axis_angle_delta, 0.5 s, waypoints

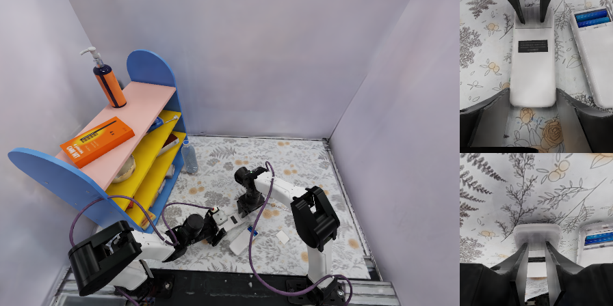R 274 -50 28, -6 1 -100, -83 -55 4, 19. L 213 40 23, 50 -74 -46, -83 -56 -1, 53. Camera -75 8 859, 64 1 -77, 4 -100 1

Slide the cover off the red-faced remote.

right position: 0.5 -2.3 -2.2; rotation: -0.85 0.48 0.22 2.8; gripper: 1.8
left position: 0.0 0.0 0.0; gripper: 4.0
